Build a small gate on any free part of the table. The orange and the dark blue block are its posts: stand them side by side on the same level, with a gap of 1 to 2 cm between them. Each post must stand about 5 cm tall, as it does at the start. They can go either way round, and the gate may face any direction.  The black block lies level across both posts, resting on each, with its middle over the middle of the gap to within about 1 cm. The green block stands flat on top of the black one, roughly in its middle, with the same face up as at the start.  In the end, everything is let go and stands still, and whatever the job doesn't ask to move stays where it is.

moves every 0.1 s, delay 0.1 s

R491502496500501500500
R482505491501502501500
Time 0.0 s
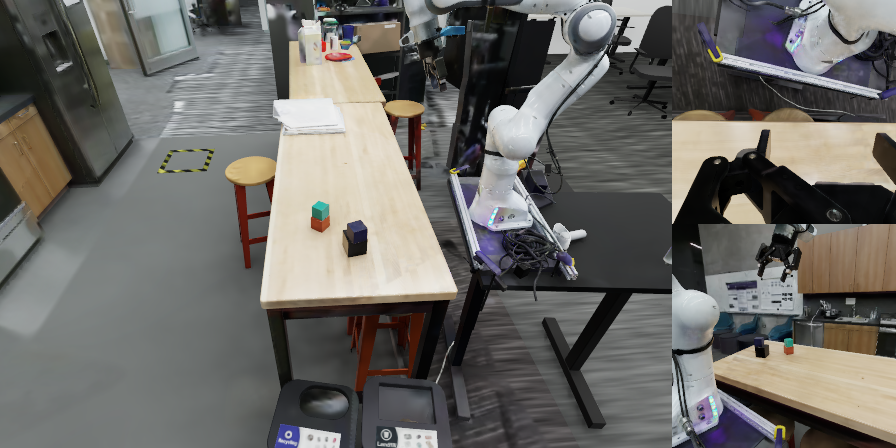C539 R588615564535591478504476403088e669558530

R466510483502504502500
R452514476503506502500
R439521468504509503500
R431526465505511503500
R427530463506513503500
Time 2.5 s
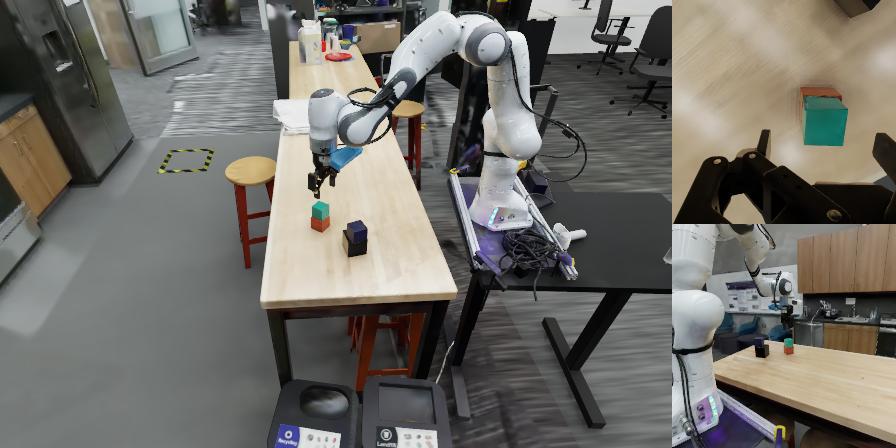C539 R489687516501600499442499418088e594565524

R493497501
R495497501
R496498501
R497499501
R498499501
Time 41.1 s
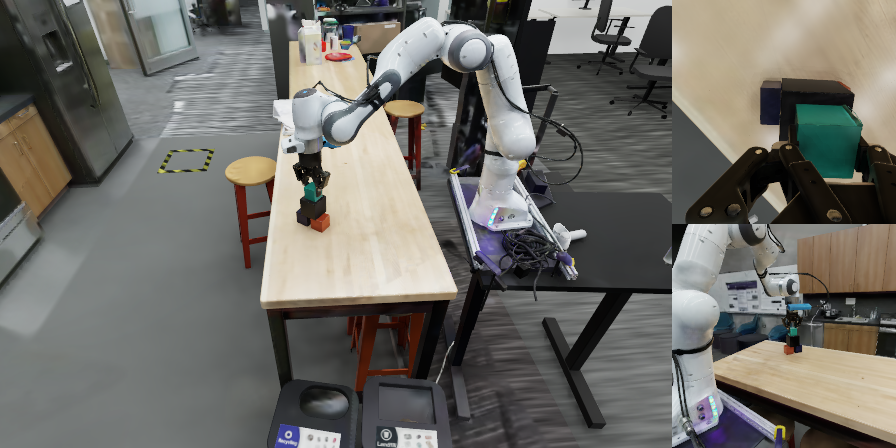C539 R479686518503600500582498443045e586571529

R496505499500501503490
R498505499
R499504500501501501540
R500503500501501501540
R501502500501501500540
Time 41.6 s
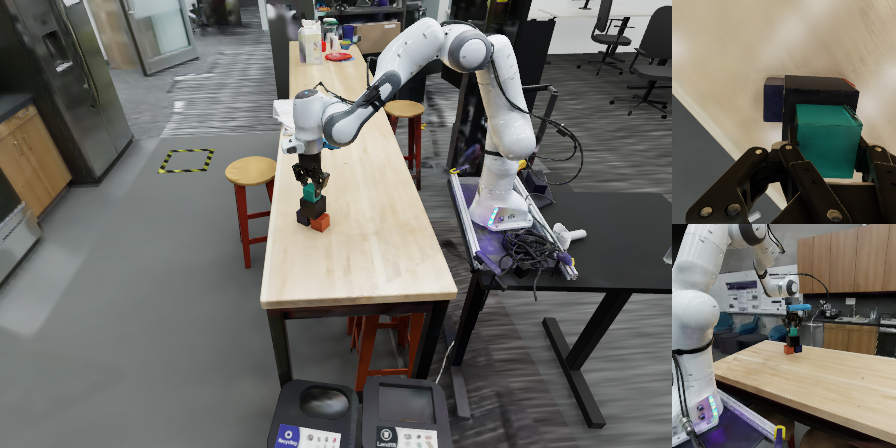C539 R478687518500600499582499443049e586571529

R501500501501501500535
R500490501501501500525
R499482501501500500516
R499468501501500500506
R500455501
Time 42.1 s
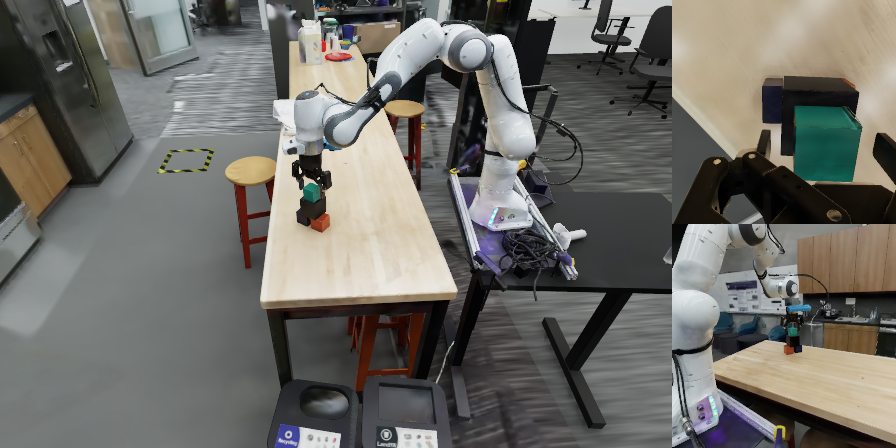C539 R478687518499600499582500442088e587570529

R508442501
R516434501
R525437500
R531442500
R533456499
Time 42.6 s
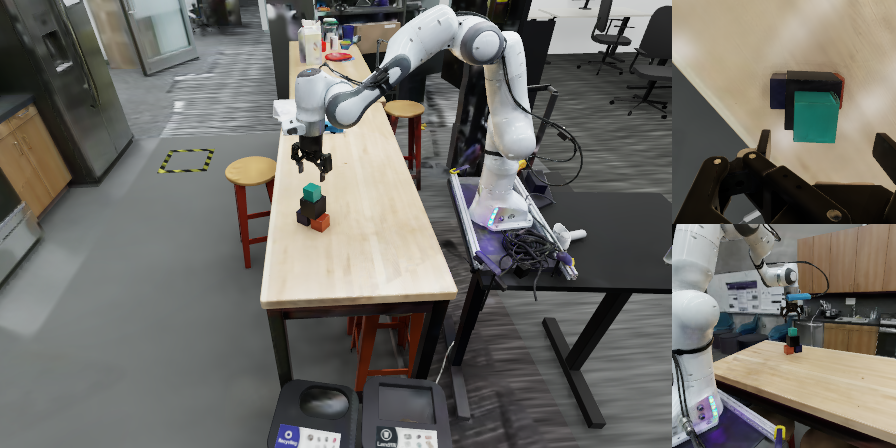C539 R480668519498600501581502442088e594564528

R534468499499499497500
R528480500499498497500
R521488500499498497500
R515493500499498497500
R512494500499498497500
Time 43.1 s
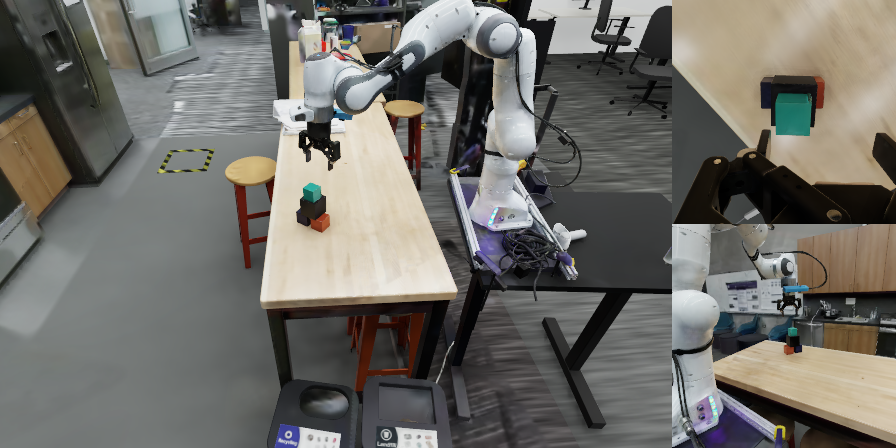C539 R485661519498600501581502441088e602560527

R510494500499498497500
R509493500499498498500
R508493500
R506494501
R504496501
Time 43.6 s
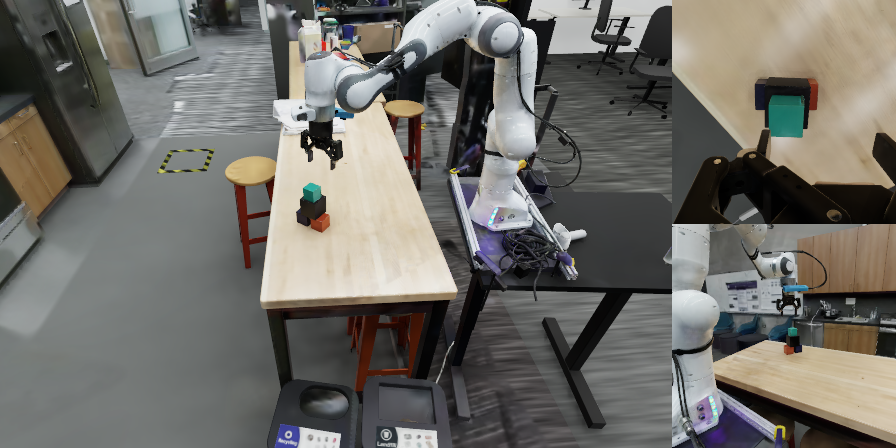C539 R487660518499600500582501442088e603560527

R502499501
hold
R499502500
R499502499
R498501499
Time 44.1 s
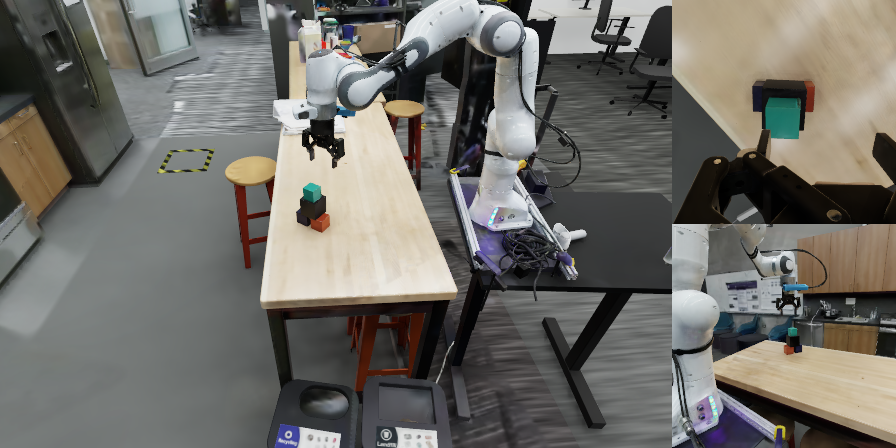C539 R489659519500600500582500443088e604559527

R498501499
R498501499
R498501499
R498501500
R498501500
R498501500
R498501500
R498501500
R498501500
R498501500
R498501500
R498500500
R498500500
R498500500
R498500499
R498500499
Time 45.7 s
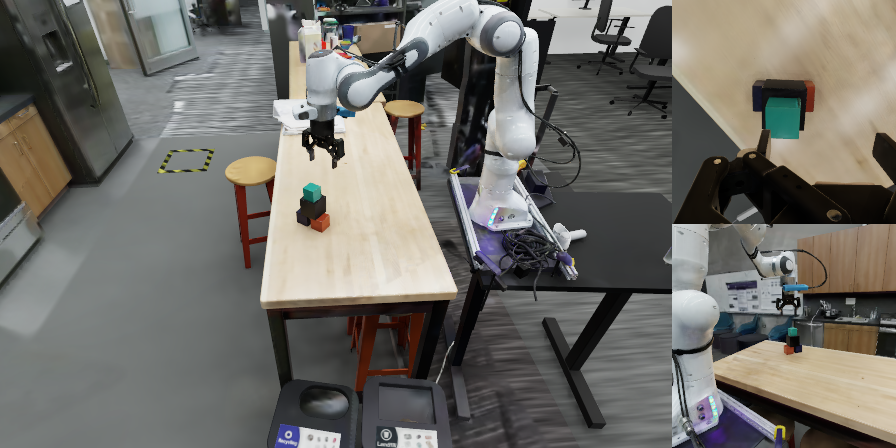C539 R488660519500600500582500443088e604559527

done
